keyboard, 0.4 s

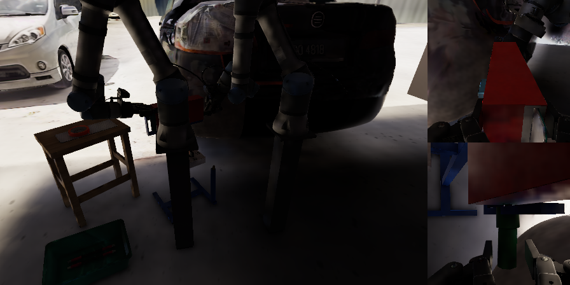R -30 531 1298, -44 86 25, -50 -47 73, 36. L -283 445 1120, 82 17 54, 55 -1 -83, 62. Camera 1096, 0 49 87, 100 0 0

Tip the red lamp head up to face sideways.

R> d6 r17 s4 x1 L> x40
